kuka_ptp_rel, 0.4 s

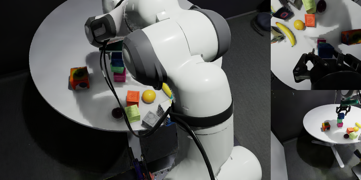R joints 4 29 -2 -107 1 135 25, 634 22 141, -3 -1 -100, 40 92 -2, 78. Camera -75 213 1025, 50 -19 -84, -35 -94 0

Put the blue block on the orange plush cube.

PTP_REL {A1 0.18, A2 -0.26, A3 -0.11, A4 -0.30, A5 -0.25, A6 0.14, A7 0.30}
GRIP(60.7)
